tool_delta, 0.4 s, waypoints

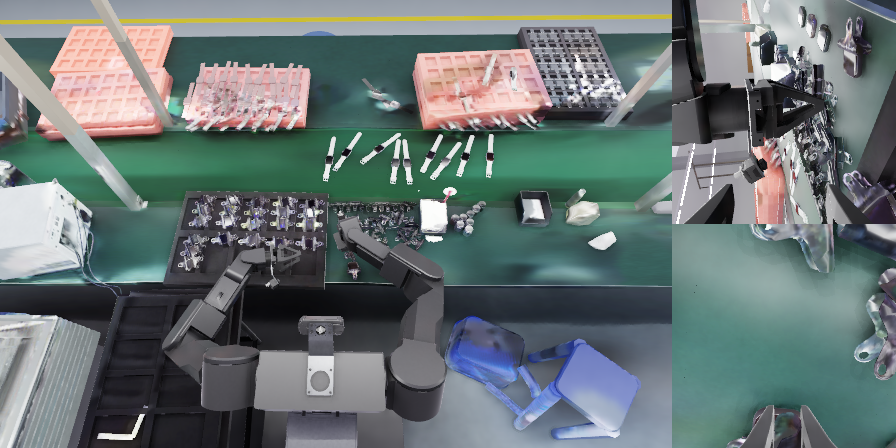R 28 1295 588, 3 100 0, 95 -3 31, 13. L -158 1215 520, 97 18 17, -17 98 -4, 45. Camera 1352, -2 88 47, 100 2 0

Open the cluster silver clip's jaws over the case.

R497481457502501510487 L504491553500502502501
